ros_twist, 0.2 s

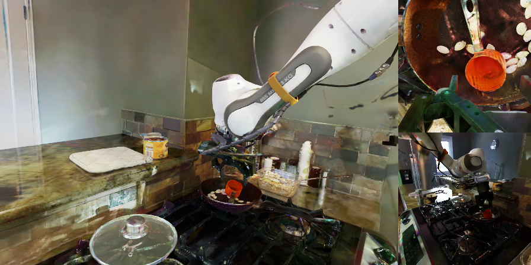R 583 -173 118, 2 -31 -95, 99 14 -3, 78. Camera 211 488 413, 62 -77 -18, -77 -63 6

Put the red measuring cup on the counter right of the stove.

twist: {linear: {x: 0.004, y: -0.023, z: -0.071}, angular: {x: 0.00, y: 0.00, z: 0.00}}
gripper: {position: 0.078}
